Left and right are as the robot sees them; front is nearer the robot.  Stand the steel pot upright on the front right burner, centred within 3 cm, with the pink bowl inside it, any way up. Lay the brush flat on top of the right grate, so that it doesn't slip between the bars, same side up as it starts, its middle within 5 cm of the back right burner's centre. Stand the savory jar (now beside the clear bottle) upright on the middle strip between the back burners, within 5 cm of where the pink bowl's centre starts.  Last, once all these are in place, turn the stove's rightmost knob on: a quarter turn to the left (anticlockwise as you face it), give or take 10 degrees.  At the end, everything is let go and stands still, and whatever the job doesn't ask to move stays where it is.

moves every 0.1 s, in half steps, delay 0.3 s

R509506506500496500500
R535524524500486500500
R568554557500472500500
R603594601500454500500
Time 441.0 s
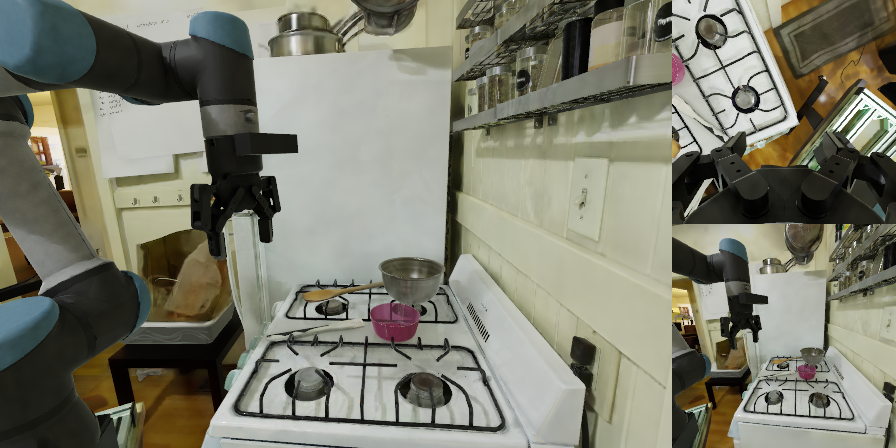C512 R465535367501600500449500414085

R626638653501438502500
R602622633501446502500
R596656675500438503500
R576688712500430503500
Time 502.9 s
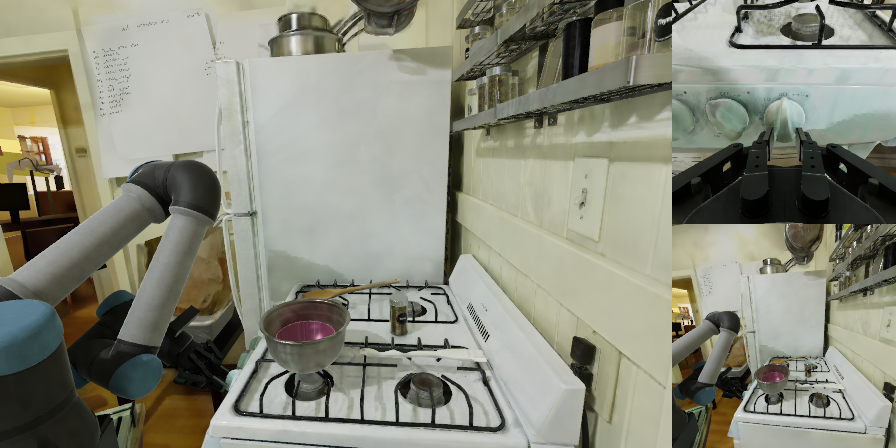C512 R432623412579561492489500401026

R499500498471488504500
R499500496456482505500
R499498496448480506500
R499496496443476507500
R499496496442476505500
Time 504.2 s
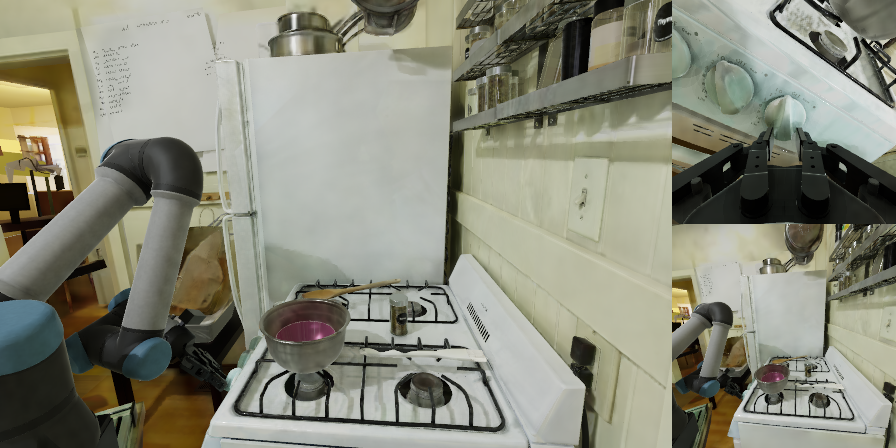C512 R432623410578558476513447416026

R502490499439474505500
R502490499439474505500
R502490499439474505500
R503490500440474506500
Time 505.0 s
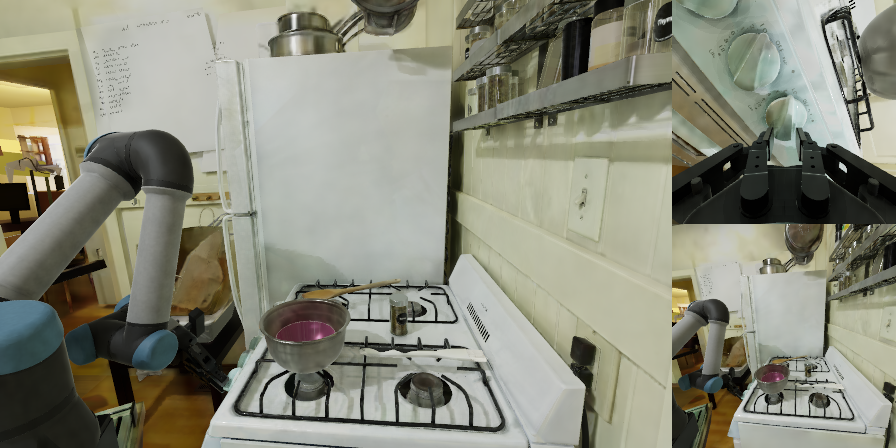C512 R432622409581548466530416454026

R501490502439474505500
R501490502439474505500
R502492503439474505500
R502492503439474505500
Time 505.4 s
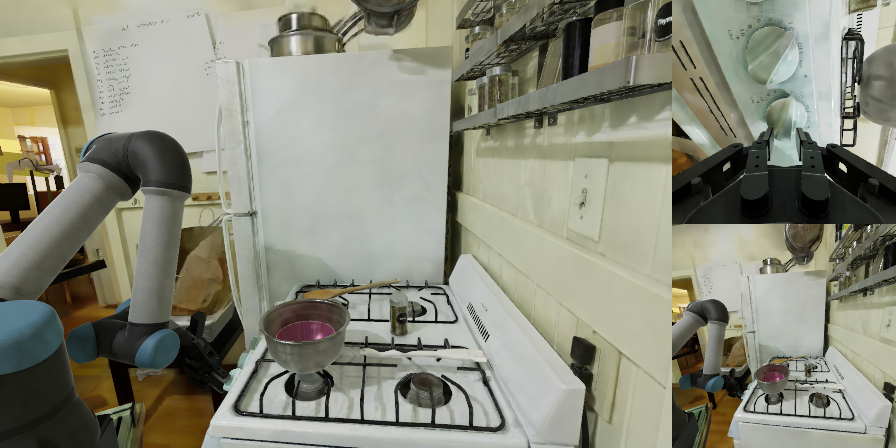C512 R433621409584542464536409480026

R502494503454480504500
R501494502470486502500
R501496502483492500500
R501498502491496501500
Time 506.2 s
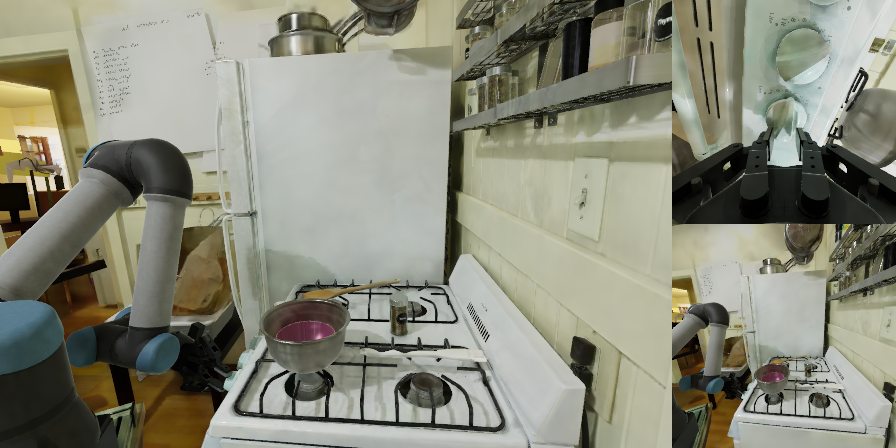C512 R433620409588532464540410518026

hold
hold
hold
hold
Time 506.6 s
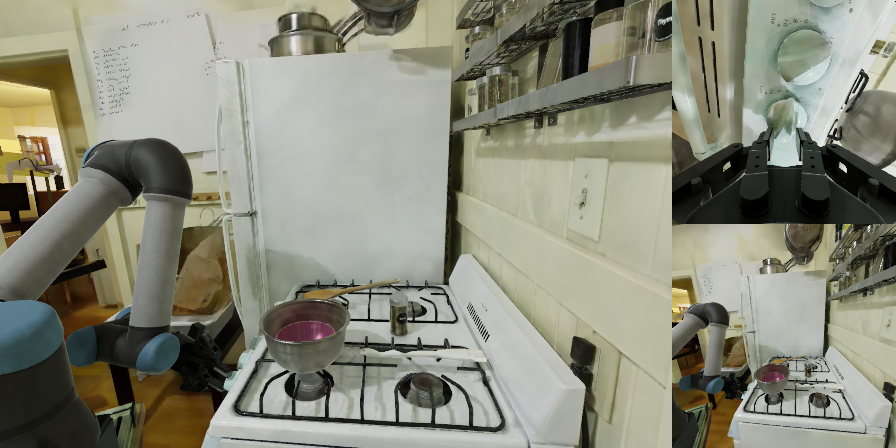C512 R433620409588532464540410519026

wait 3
R499500498500500500534
R497500500500500500534
R481486501503494498534
R464472504506486498534
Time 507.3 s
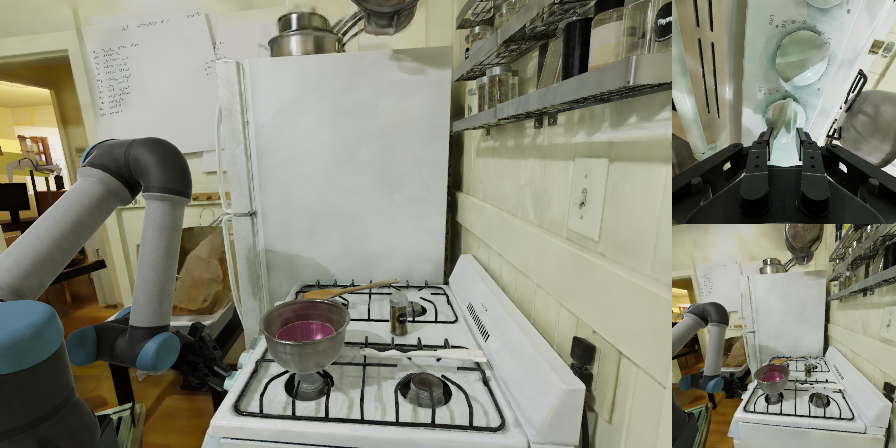C512 R433620410588532464540410518026

R440454506509476499524
R425440510512470499510
R438450506510474500500
R455464503507482500500
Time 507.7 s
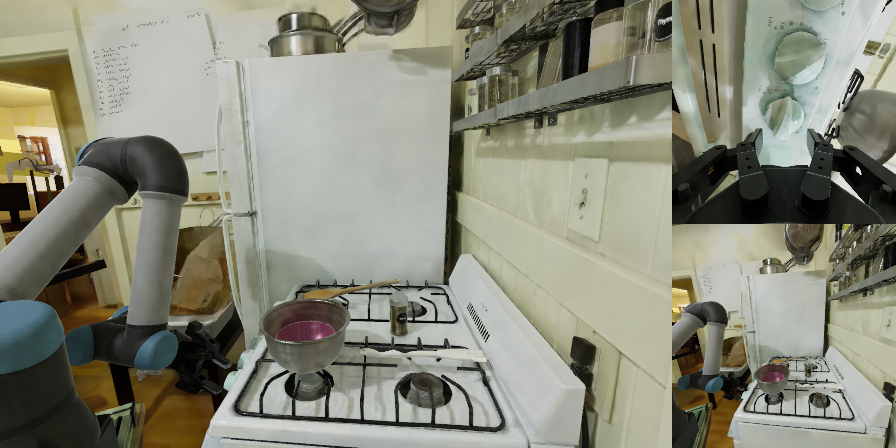C512 R431618410589532467539410518055

R474478502504490499500
R487490499
R494494499
hold
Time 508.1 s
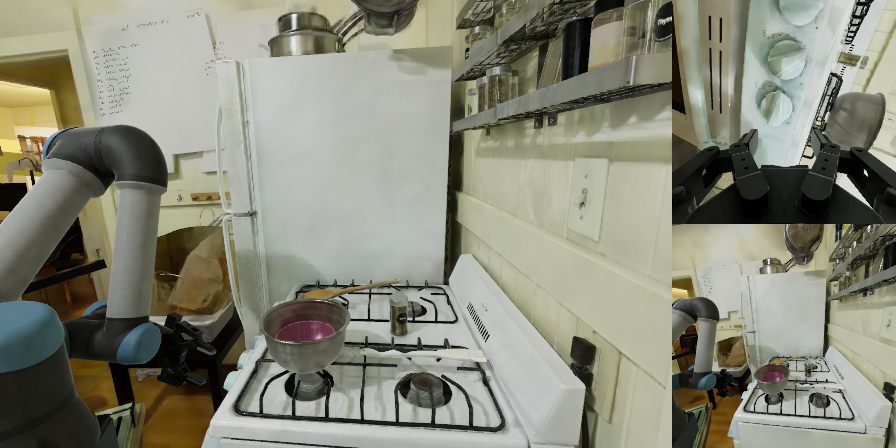C512 R424612411592532477537409518060

hold
hold
hold
hold
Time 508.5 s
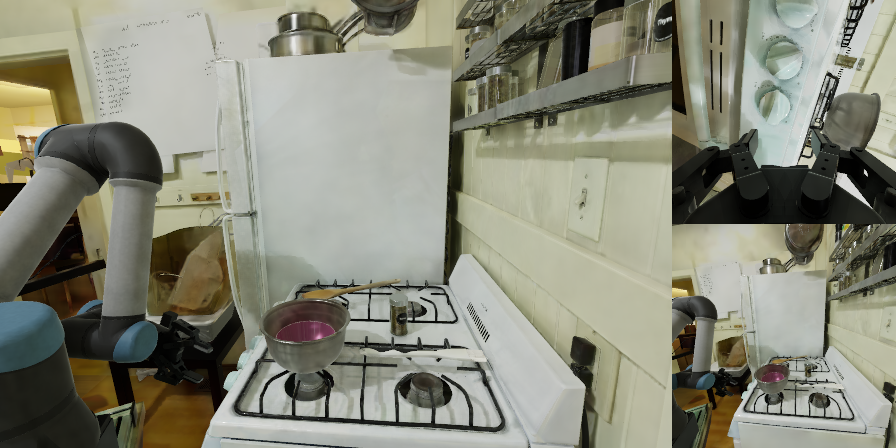C512 R423611411592533479536409518060

hold
hold
hold
hold
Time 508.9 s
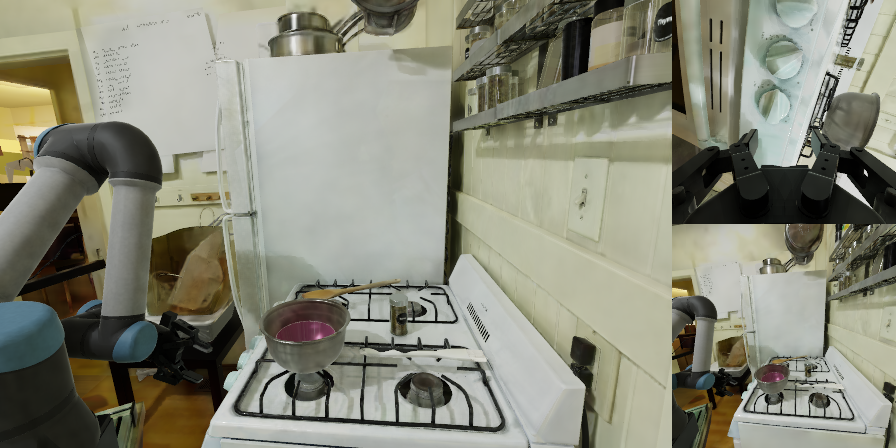C512 R422611411592532479536409518060

hold
hold
hold
hold
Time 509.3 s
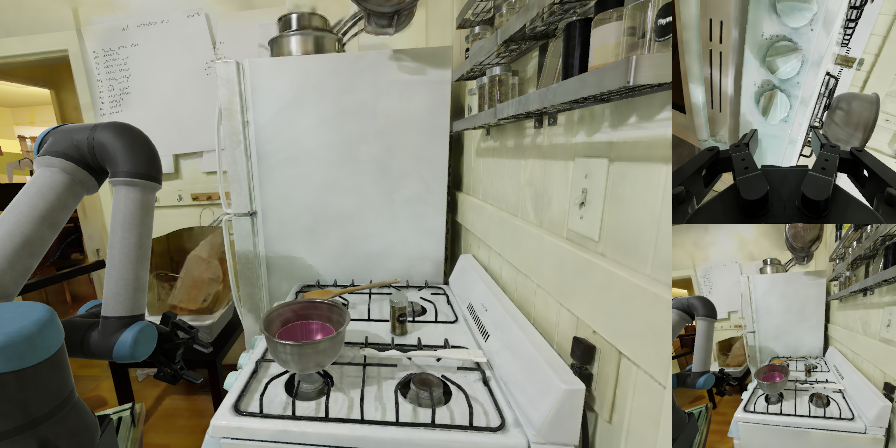C512 R423611411592532479536409518060

hold
hold
hold
hold
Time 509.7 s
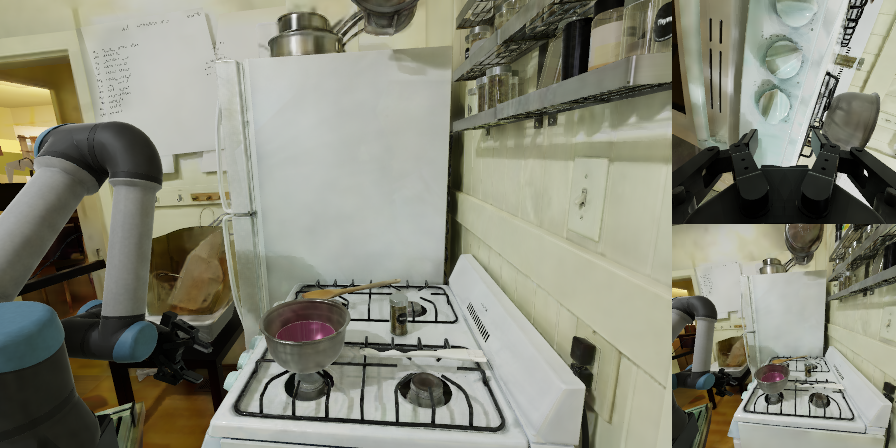C512 R423611411592532479536409518060

done
